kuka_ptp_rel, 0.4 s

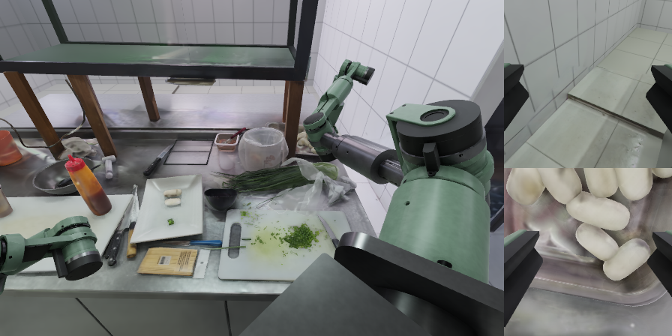R joints 155 -54 -2 -58 -51 97 -38, 601 -883 80, 20 -6 -98, -61 -78 -8, 68. L joints -7 93 34 -70 -88 122 -160, 604 341 176, 18 95 -25, 98 -19 0, 74. Torso joints 643. Base. Head -41 37. Camera 87 -37 631, 60 -53 -60, -66 -75 -1

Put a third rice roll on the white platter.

R: PTP_REL {A1 -3.63, A2 1.14, A3 2.04, A4 7.15, A5 3.04, A6 -5.05, A7 3.20}
R: GRIP(68.0)
L: GRIP(75.4)
